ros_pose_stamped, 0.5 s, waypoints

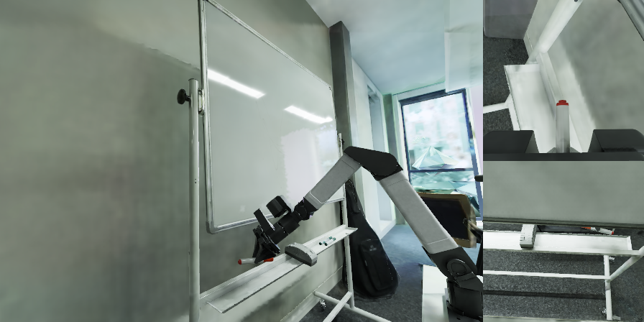R 502 143 112, 62 52 -60, 79 -37 50, 14. Camera 39 686 392, 69 -72 10, -72 -70 -3
pose: {position: {x: 0.5017, y: 0.1429, z: 0.1118}, orientation: {x: -0.693, y: -0.563, z: -0.450, w: 0.007}}
gripper: {position: 0.0143}

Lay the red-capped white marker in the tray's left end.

pose: {position: {x: 0.5141, y: 0.1907, z: 0.0811}, orientation: {x: -0.608, y: -0.674, z: -0.419, w: 0.021}}
gripper: {position: 0.0000}
